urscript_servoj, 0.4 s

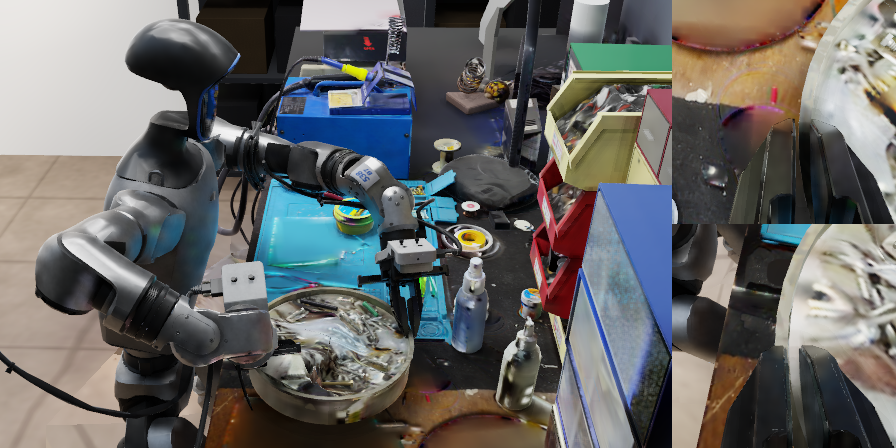R joints 97 -95 -79 -11 57 -34 78, 130 -204 85, -12 70 -71, 98 19 3, 5. L joints -100 7 -54 42 -47 54 -32, 332 -157 79, 14 -72 -68, -98 -21 2, 6. Camera 269 -923 729, -4 84 -54, 100 4 0
servoj([1.6909, -1.6604, -1.3796, -0.1849, 1.0003, -0.5981, 1.3694]) # right
rq_move(241) # right
servoj([-1.7462, 0.1302, -0.9374, 0.7286, -0.8184, 0.9361, -0.5645]) # left
rq_move(237) # left

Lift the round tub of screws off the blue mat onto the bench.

servoj([1.7349, -1.7041, -1.2036, 0.0710, 1.0954, -0.8464, 1.4658]) # right
rq_move(255) # right
servoj([-1.8697, -0.1765, -0.9711, 1.2154, -0.7305, 0.7349, -0.6749]) # left
rq_move(255) # left
